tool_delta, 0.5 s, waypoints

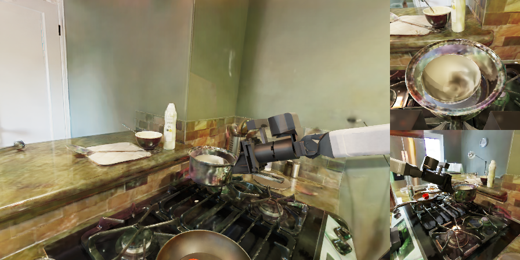R 156 241 575, -67 41 62, 68 2 73, 20. Camera 432, 2 20 98, 100 -8 0

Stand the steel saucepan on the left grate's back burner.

R511339530559496474480
